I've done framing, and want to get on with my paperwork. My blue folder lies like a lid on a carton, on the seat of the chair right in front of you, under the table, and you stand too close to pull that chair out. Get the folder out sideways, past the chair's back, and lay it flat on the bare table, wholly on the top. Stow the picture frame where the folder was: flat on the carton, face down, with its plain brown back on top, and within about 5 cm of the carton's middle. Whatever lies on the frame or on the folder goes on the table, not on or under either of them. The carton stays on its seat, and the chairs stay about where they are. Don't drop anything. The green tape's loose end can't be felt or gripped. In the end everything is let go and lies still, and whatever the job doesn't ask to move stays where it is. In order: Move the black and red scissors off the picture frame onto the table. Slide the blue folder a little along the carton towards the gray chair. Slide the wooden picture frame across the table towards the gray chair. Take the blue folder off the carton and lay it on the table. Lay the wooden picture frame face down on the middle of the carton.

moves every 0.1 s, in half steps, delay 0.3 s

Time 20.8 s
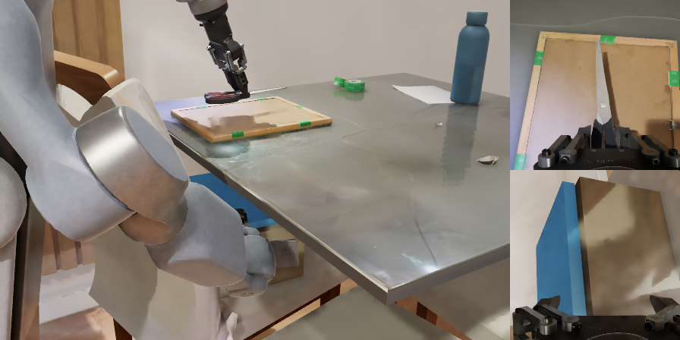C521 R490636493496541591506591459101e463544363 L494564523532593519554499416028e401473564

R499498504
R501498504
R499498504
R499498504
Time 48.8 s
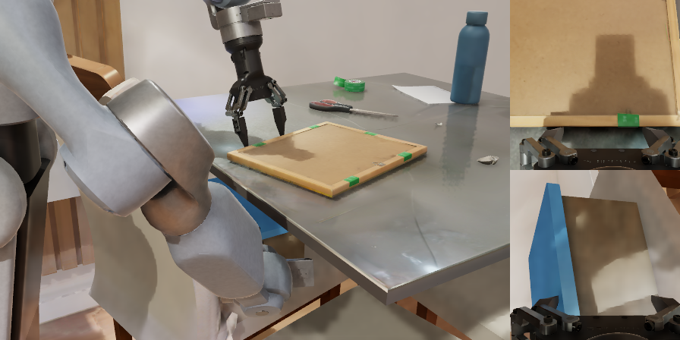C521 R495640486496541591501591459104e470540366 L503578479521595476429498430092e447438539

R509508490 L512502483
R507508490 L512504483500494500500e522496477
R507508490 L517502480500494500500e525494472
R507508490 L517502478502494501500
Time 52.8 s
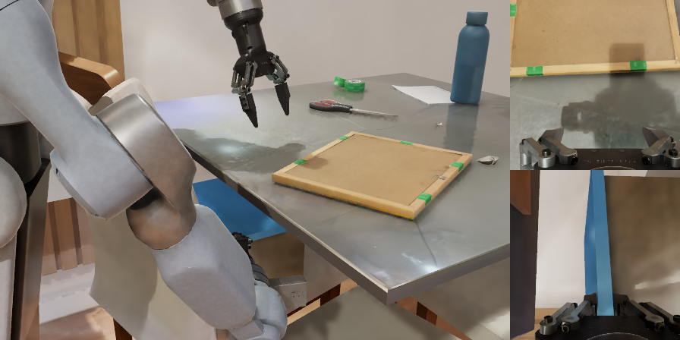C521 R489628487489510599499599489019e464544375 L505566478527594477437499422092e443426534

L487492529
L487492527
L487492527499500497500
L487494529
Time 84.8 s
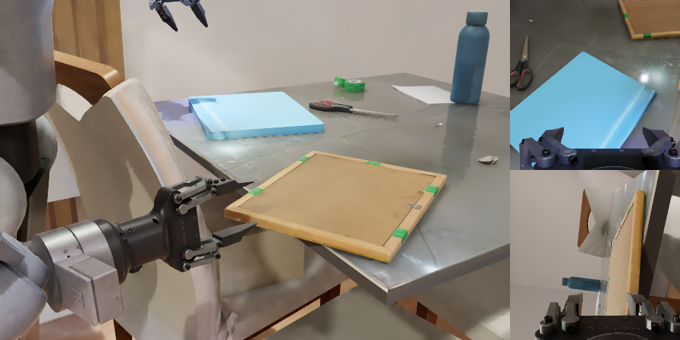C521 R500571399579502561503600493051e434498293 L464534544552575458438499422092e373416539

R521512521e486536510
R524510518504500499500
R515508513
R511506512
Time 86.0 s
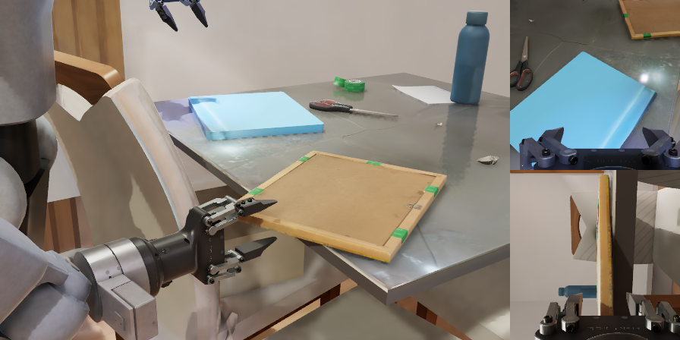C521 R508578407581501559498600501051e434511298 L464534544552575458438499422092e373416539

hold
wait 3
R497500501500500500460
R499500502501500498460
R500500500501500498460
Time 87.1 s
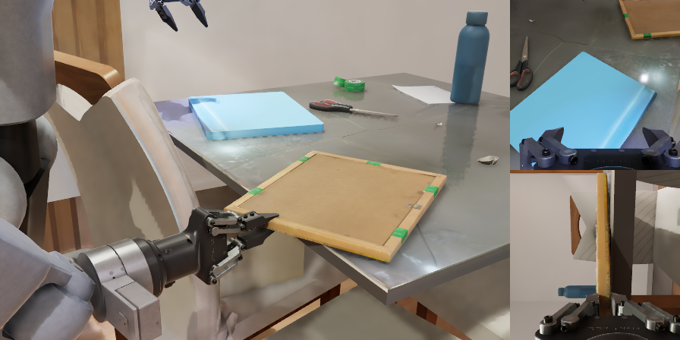C521 R508579408580501559498600501015e433511298 L464534544552575458438499422092e373416539

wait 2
R494486494
R485474487
R479462487
R477456493
R477454493
R478456491
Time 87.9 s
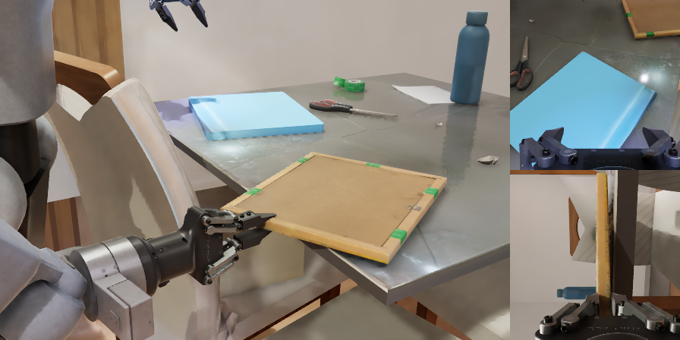C521 R506576404581503559497600500015e432508296 L464534544552575458438499422092e373416539

R486470498
R494482505e489498496
R498490506e490504499
R500490506
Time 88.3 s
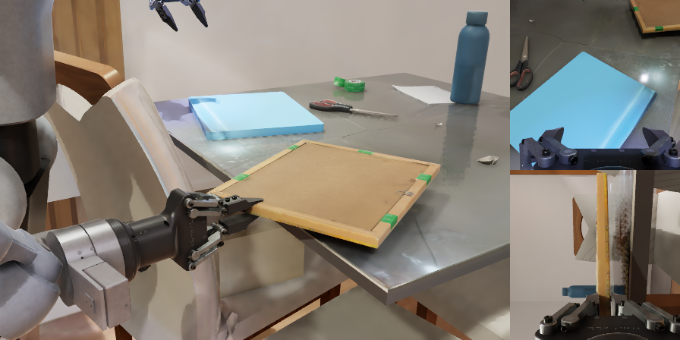C521 R502570402581502559497600500015e431502293 L464534544552575458438499422092e373416539

R500490508
R500490508
R500490506
R501492503
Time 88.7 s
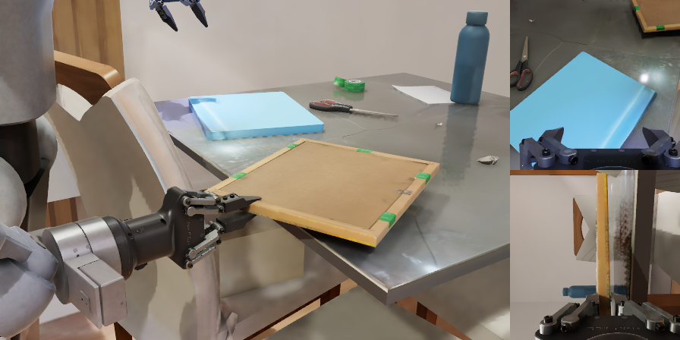C521 R502570402581502559497600500015e429502293 L464534544552575458438499422092e373416539

R502494501
hold
hold
hold
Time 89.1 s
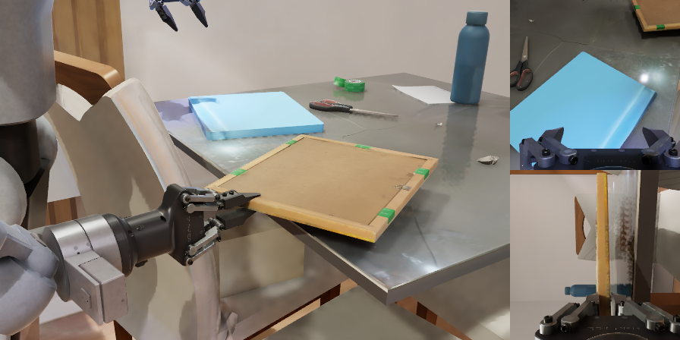C521 R502569403581501559498600501015e429502293 L464534544552575458438499422092e373416539

hold
R473500487501504498490
R447500475499508497490
R428508467497506501490
R430506464497504501490
R432502462498504499490
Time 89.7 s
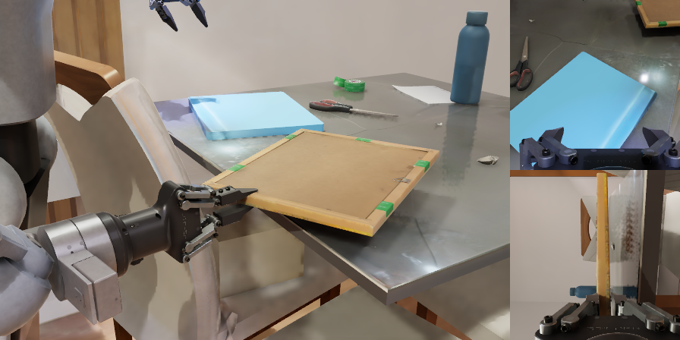C521 R498567401582499557501600501015e428501292 L464534544552575458438499422092e373416539

R452506473e475488492
R453504471495500503490e476476490
R449496461494498500490
R437496453493498502490
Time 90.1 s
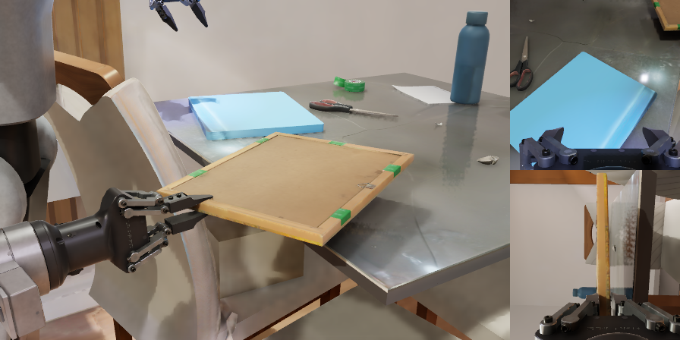C521 R485567394583499555501600501015e425497291 L464534544552575458438499422092e373416539

R456500467
R454502467494496505490
R448496459493494502490
R438498451490492505490
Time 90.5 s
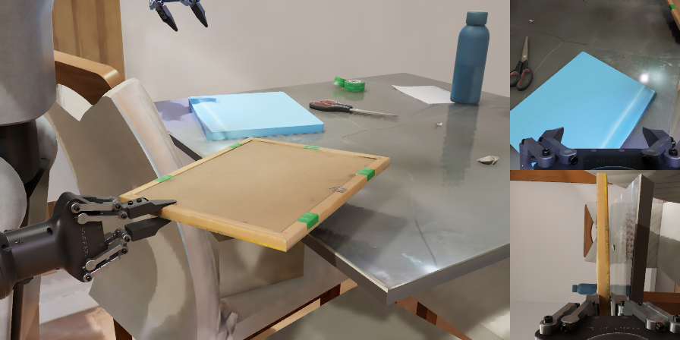C521 R476566387583500556501600498015e423491289 L464534544552575458438499422092e373416539

R456502466492494504490
R454506465494492505490
R444504458494490505490
R434510448489490507490
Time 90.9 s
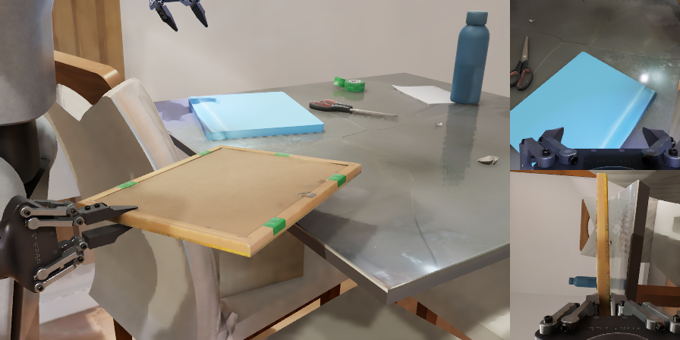C521 R467564380580503560501600494015e424483288 L464534544552575458438499422092e373416539

R455510463492494506490
R453520469494492506490
R444528466494488506490
R431538458493486510490
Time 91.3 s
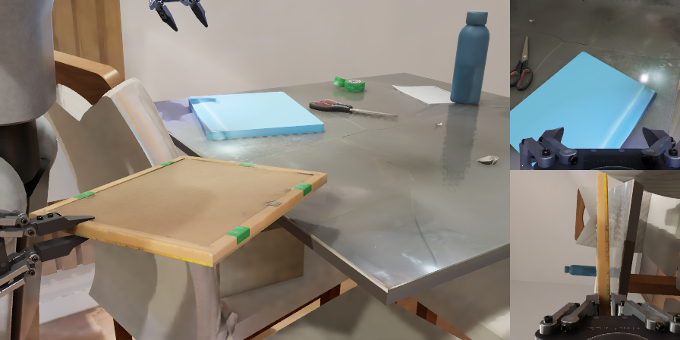C521 R457564372576507564499600490015e425477287 L464534544552575458438499422092e373416539

R453528469493490508490
R476546482495492509490
R490566491497490510490
R496582492495490509490
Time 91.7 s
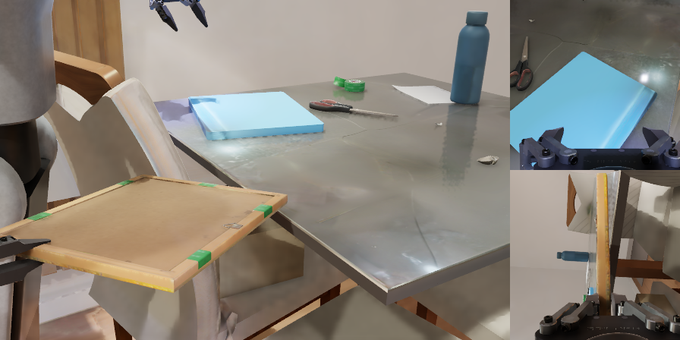C521 R447568367571512570496599488015e425478287 L464534544552575458438499422092e373416539

R500550494496494505490e477520499
R520544498e473520500
R533552502
R543562503499502504490
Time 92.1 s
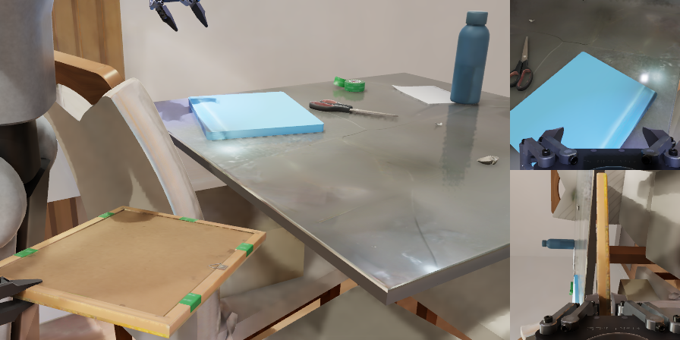C521 R446579367566516574491599487015e423482287 L464534544552575458438499422092e373416539

R531542501
R539536504
R548540507500500500490
R563544507503502499490
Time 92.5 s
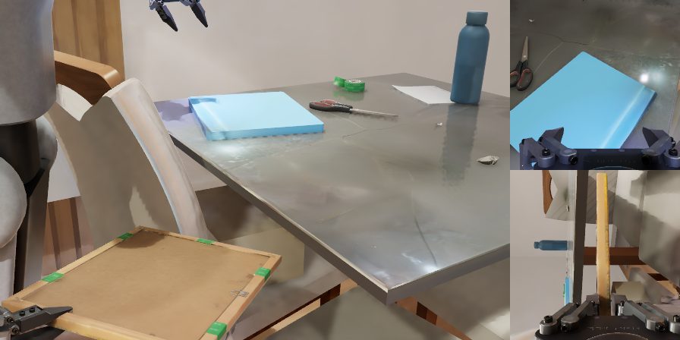C521 R454588368566516574490599487015e419488288 L464534544552575458438499422092e373416539

R543532503
R543530509501502498490
R553532517
R567534521503500499490
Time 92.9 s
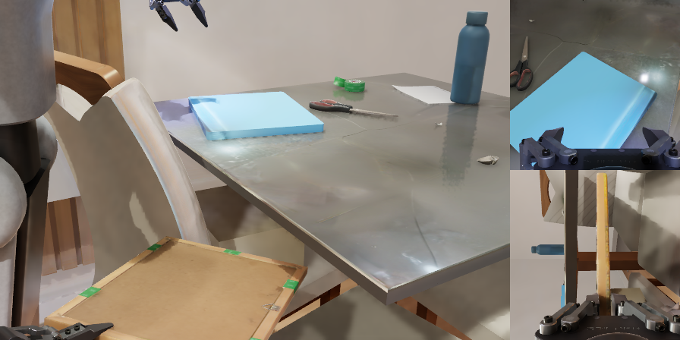C521 R463595370566515574490599489015e417495289 L464534544552575458438499422092e373416539

R547524510e484534510
R542522519501500498490e484536512
R544526528503498499490
R555528538
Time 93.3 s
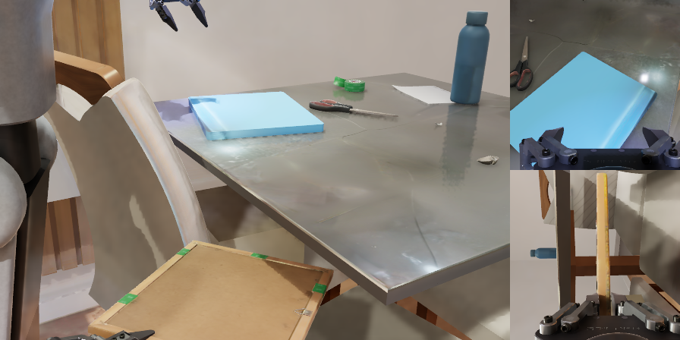C521 R475600375565512575491599491015e416503292 L464534544552575458438499422092e373416539

R545520522501500498490
R537516528503496499490
R537520543503492499490
R549520553503494497490
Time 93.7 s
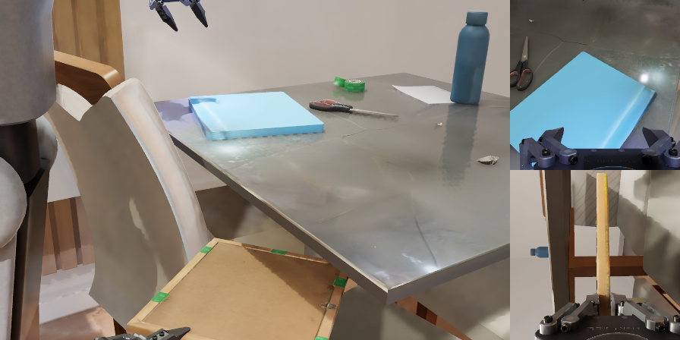C521 R483603382564510576493599493015e416511295 L464534544552575458438499422092e373416539

R534516533
R529516536502496501490
R529518549502492501490
R539514562503490499490e510548535
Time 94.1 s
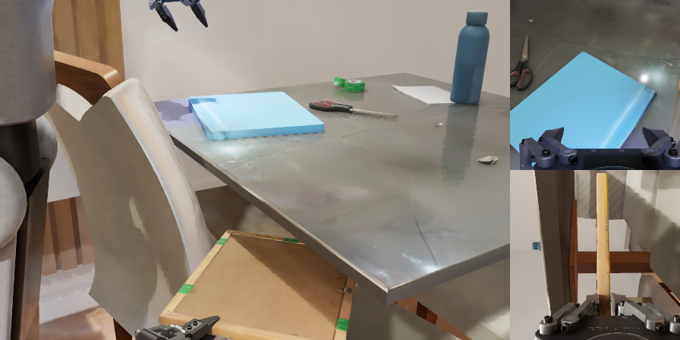C521 R490606392560507580495600495015e418519300 L464534544552575458438499422092e373416539

R527512540502494501490e503534524
R529512536502496501490
R531514549502492501490
R534512567503488499490
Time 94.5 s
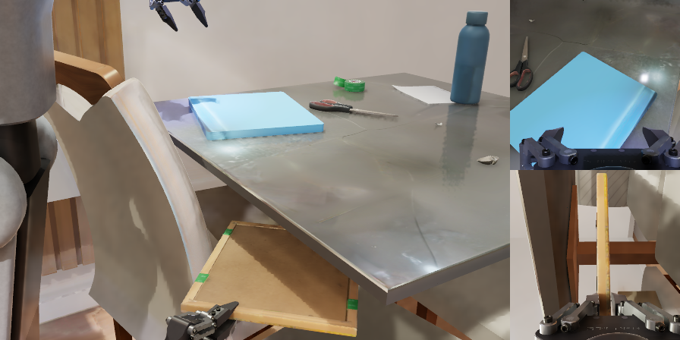C521 R495607402555505583496600497015e421526304 L464534544552575458438499422092e373416539

R524510543501492498490
R521512542500494500490
R521514555501492503490
R524510572504488501490
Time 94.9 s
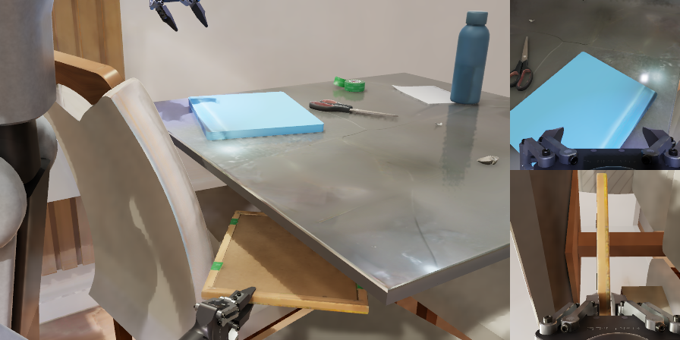C521 R500608412549503587497600498015e425532310 L464534544552575458438499422092e373416539

R519508548502492501490
R517512545500492500490e515526534
R514516557500490500490e519530541
R519508573502488501490
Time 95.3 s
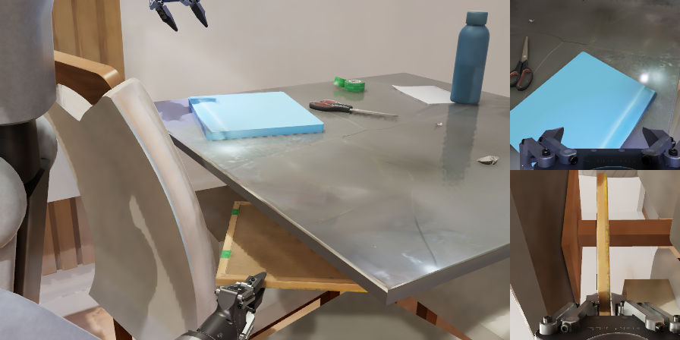C521 R504609424543501590498600500015e430537317 L464534544552575458438499422092e373416539

R517506547500492500490
R511512545500492500490
R505516558499488502490
R505508577501486503490
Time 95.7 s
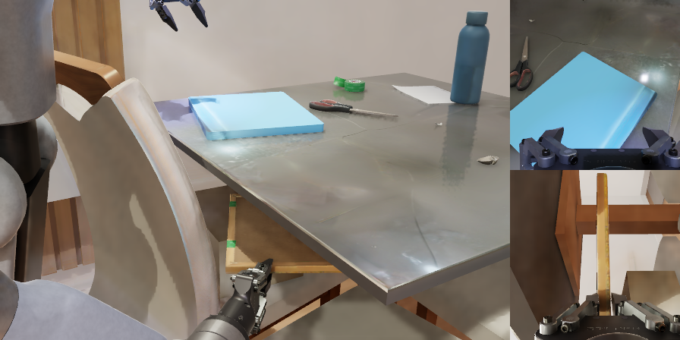C521 R507611436535501594499600500015e436543326 L464534544552575458438499422092e373416539

R507504552502490501490
R502510549500490500490
R495516557499488502490
R493510575501486503490
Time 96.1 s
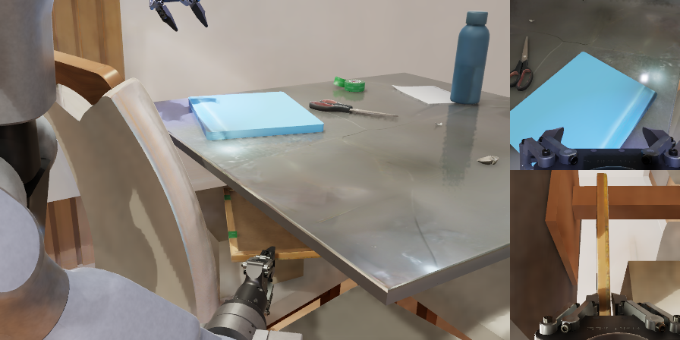C521 R507612448527500596499600501015e441545333 L464534544552575458438499422092e373416539

R498506554502490501490
R496508547500490500490
R489514555497488501490
R481510574499484502490
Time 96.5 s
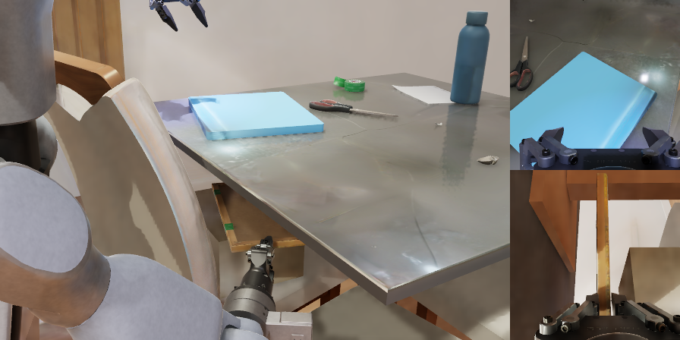C521 R505613460518499598499600501015e446548343 L464534544552575458438499422092e373416539

R488504553499488502490
R488508546499490502490
R483514549497490501490
R475510559500488500490e529496555
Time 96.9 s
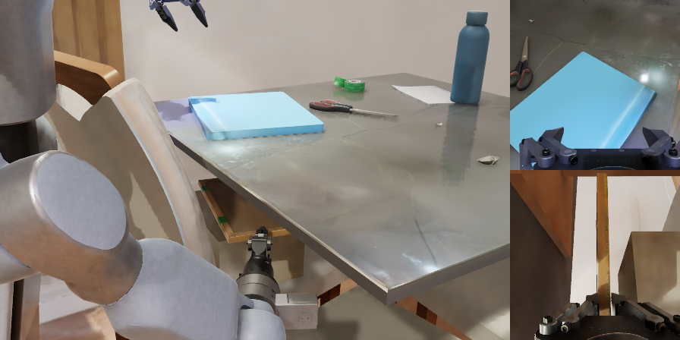C521 R502614472508500600498600501015e451549353 L464534544552575458438499422092e373416539

R481504548500490500490e529494547
R494508525
R494506519499496502490
R492506520499496502490
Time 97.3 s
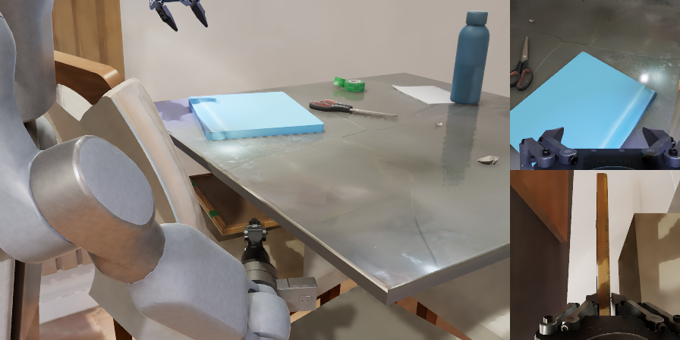C521 R498616481500500600499600500015e455549361 L464534544552575458438499422092e373416539

R492502525499496502490
R494502519499496502490
R493504515
R495504515500498500490
